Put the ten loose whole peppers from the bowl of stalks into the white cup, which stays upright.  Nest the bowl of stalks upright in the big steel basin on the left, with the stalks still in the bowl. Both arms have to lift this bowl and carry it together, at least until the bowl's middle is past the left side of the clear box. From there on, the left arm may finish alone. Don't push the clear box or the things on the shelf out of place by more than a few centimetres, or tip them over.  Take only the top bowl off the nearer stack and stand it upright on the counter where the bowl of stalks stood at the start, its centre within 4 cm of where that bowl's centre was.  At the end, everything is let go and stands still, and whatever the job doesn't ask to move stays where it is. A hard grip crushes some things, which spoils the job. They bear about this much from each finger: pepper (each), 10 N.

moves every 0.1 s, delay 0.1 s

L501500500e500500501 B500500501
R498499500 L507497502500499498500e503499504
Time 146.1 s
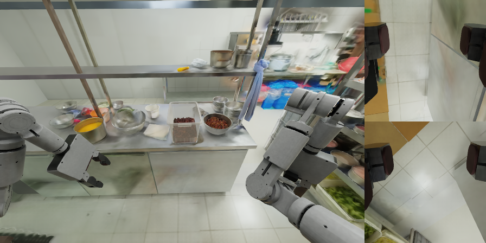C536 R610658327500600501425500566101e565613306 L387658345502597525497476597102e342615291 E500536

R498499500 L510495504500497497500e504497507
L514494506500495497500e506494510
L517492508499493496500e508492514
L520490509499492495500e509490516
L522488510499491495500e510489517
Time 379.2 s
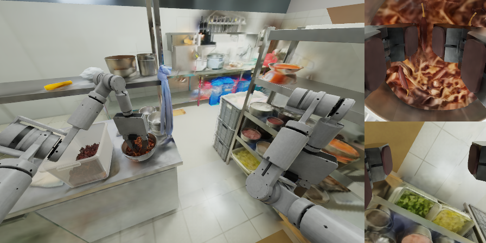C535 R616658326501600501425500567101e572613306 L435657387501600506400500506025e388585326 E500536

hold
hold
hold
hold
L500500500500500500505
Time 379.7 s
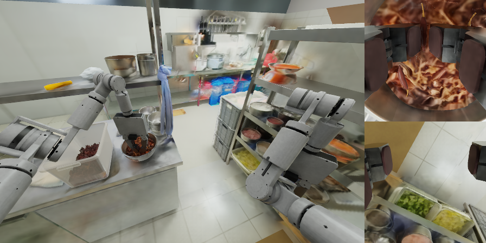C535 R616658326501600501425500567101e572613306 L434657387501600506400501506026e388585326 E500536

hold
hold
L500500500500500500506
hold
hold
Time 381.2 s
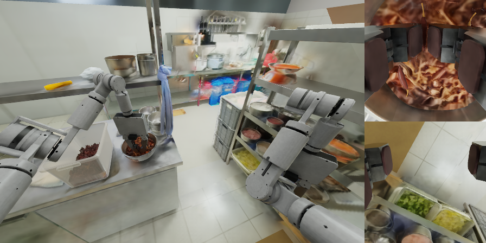C535 R616658326501600501425500567101e572613306 L434657387501600506400501506024e388585326 E500536

hold
hold
hold
hold
hold
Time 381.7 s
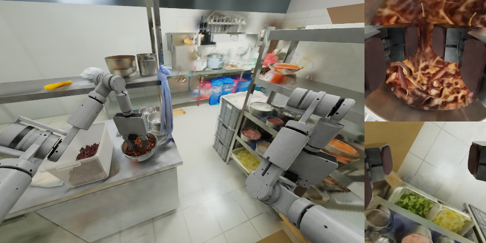C535 R616658326501600501425500567101e572613306 L434657387501600506400501506026e388585326 E500536

hold
L500500500500500500505
hold
hold
L500501500500500500506
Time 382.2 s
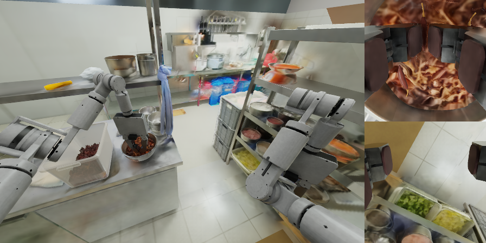C535 R616658326501600501425500567101e572613306 L434657387501600506400501506025e388585326 E500536

hold
hold
L500500500500500500507
hold
hold
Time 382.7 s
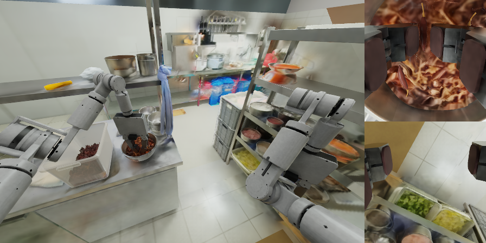C535 R616658326501600501425500567101e572613306 L434657387501600506400501506023e388585326 E500536

L500500500500500500507
hold
hold
L500500500500500500506
hold
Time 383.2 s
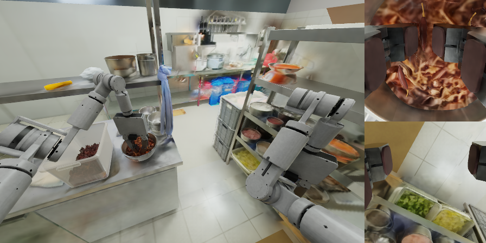C535 R616658326501600501425500567101e572613306 L434657387501600506400501506029e388585326 E500536

hold
L500500500500500500505
hold
hold
hold
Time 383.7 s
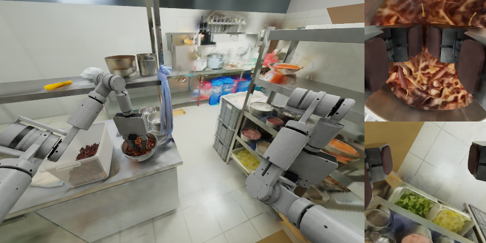C535 R616658326501600501425500567101e572613306 L434657387501600506400501506023e388585326 E500536

hold
hold
hold
L500500500500500500505
hold
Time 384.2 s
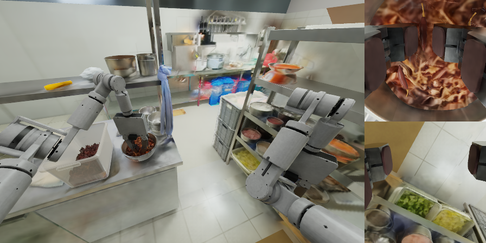C535 R616658326501600501425500567101e572613306 L434657387501600506400501506026e388585326 E500536

hold
L500500500500500500506
hold
hold
L500501500500500500507
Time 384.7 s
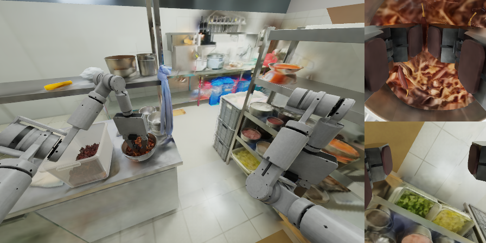C535 R616658326501600501425500567101e572613306 L434657387501600506400501506025e388585326 E500536

hold
hold
L500500500500500500507
hold
hold
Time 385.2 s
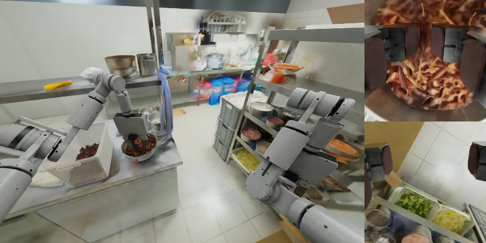C535 R616658326501600501425500567101e572613306 L434657387501600506400501506023e388585326 E500536

L500500500500500500506
hold
hold
L500500500500500500505
hold
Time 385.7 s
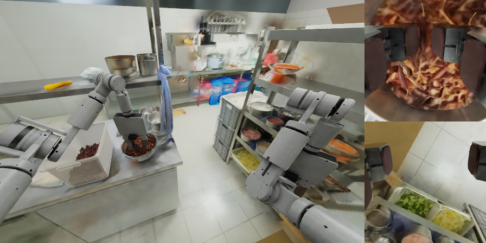C535 R616658326501600501425500567101e572613306 L434657387501600506400501506028e388585326 E500536

hold
hold
hold
hold
hold
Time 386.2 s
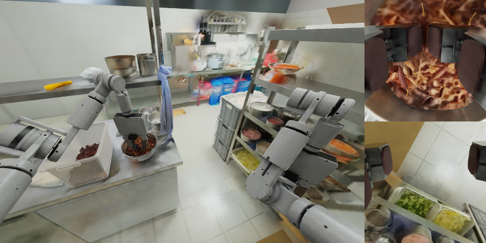C535 R616658326501600501425500567101e572613306 L434657387501600506400501506022e388585326 E500536

L500500500500500500505
hold
hold
L501500500500500500513
L502500501500500500506
